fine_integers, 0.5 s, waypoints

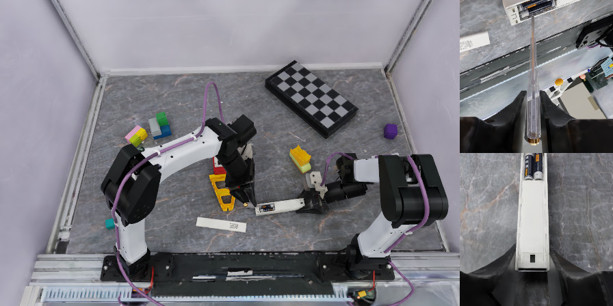R 181 -165 19, -10 90 -42, 99 11 0, 29. L 159 -18 118, -35 -43 -83, 5 -89 44, 13. Camera -164 13 955, 49 3 -87, 0 -100 -3
18105,-16489,1850,-14227,-15850,-9144,2902,15853,-1803,11825,26347,-484,-4883,1296

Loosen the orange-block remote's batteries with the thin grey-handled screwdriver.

17802,-16657,1472,-14338,-15942,-8819,986,15992,-3961,11467,25678,-437,-4919,0
